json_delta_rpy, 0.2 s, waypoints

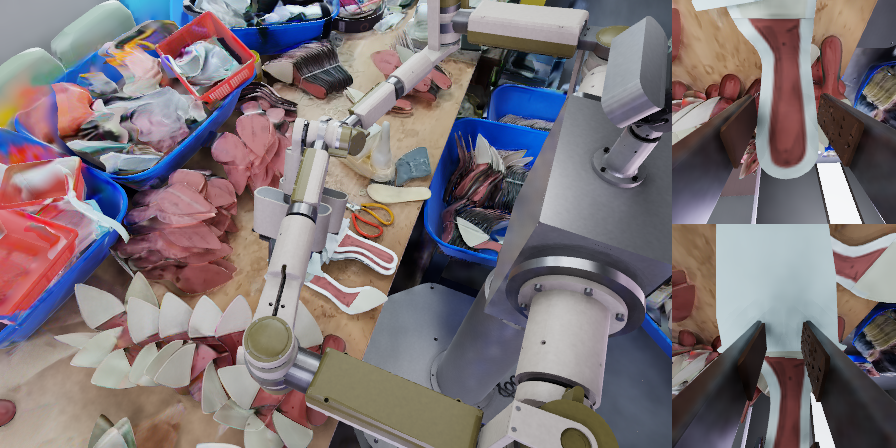R 478 60 160, -1 48 -88, -100 -9 -4, 29. L 463 156 240, -4 42 -91, -100 -3 3, 52. Camera 175 547 1073, 24 -53 -81, -91 -41 0

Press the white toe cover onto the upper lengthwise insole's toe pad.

{"right": {"position": {"x": -0.4, "y": 0.9, "z": -1.8}, "rotation": {"roll": -0.1, "pitch": -0.2, "yaw": -0.2}}, "left": {"position": {"x": 0.0, "y": 0.1, "z": 0.0}, "grip": 0.30}}
